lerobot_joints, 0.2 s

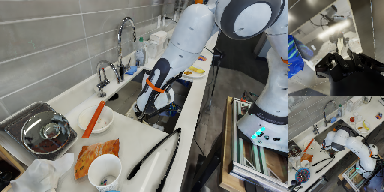R joints 31 50 -13 -120 48 172 1, 527 88 38, 9 -4 -100, 44 90 0, 44. Camera 272 637 677, 35 -72 -60, -88 -48 6
{"j1.pos": 31.2, "j2.pos": 50.2, "j3.pos": -13.3, "j4.pos": -120.2, "j5.pos": 48.3, "j6.pos": 171.8, "j7.pos": 0.7, "grip.pos": 50}

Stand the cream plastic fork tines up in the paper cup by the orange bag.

{"j1.pos": 30.7, "j2.pos": 48.6, "j3.pos": -10.8, "j4.pos": -124.0, "j5.pos": 50.3, "j6.pos": 177.8, "j7.pos": -0.9, "grip.pos": 50}
